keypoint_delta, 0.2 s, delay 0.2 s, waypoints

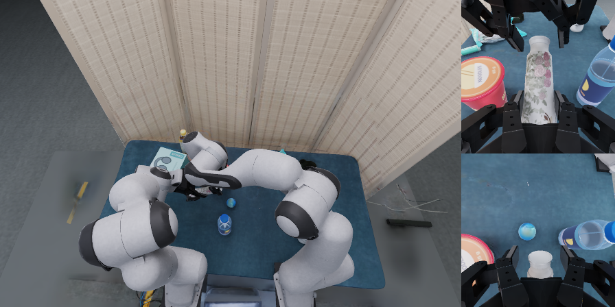R -39 1052 453, 33 91 -24, -11 -21 -97, 55. L -120 1089 451, 80 60 2, 2 0 -100, 38. Camera 1253, 1 85 52, 100 -1 0

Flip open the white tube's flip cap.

R502502498500498498501501506 L500500501499502535500502460
